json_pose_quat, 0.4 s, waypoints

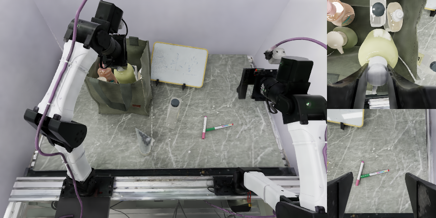R 280 -301 319, 82 2 -57, 2 -100 0, 88. L 378 166 320, 57 -10 -82, -3 -99 9, 30. Camera -126 34 852, 51 -4 -86, -1 -100 4
{"right": {"position": [0.280, -0.301, 0.319], "rotation": [0.005, -0.887, -0.007, -0.462], "gripper": 0.088}, "left": {"position": [0.378, 0.166, 0.320], "rotation": [0.050, 0.953, -0.001, 0.298], "gripper": 0.030}}

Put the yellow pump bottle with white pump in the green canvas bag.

{"right": {"position": [0.280, -0.301, 0.320], "rotation": [0.006, -0.887, -0.007, -0.463]}, "left": {"position": [0.402, 0.151, 0.208], "rotation": [0.017, 0.978, -0.008, 0.210], "gripper": 0.000}}
